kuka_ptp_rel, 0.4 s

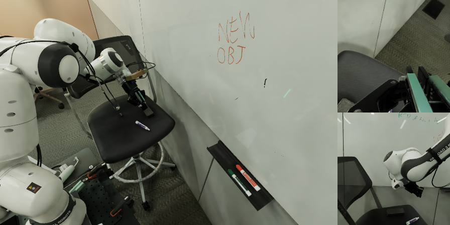R joints 30 27 8 -105 -44 100 -59, 527 199 160, 12 -70 -70, -90 -37 22, 11. Camera 191 -412 812, 45 54 -71, 77 -64 0

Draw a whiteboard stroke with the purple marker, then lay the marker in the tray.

PTP_REL {A1 -0.66, A2 2.42, A3 0.24, A4 -1.25, A5 1.53, A6 6.60, A7 6.77}
GRIP(29.9)
